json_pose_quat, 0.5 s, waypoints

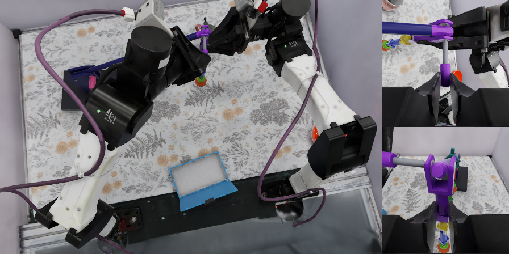R 416 -80 322, -1 100 0, 100 1 1, 15. L 353 -56 388, 63 -60 -49, -11 -70 71, 13. Camera 116 9 883, 18 -3 -98, -18 -98 0
{"right": {"position": [0.416, -0.080, 0.322], "rotation": [0.500, -0.496, -0.504, -0.500], "gripper": 0.015}, "left": {"position": [0.353, -0.056, 0.388], "rotation": [0.381, 0.860, 0.081, 0.329], "gripper": 0.013}}

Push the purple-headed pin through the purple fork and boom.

{"right": {"position": [0.415, -0.080, 0.322], "rotation": [0.502, -0.494, -0.506, -0.498], "gripper": 0.000}, "left": {"position": [0.370, -0.059, 0.382], "rotation": [0.379, 0.862, 0.078, 0.328], "gripper": 0.000}}
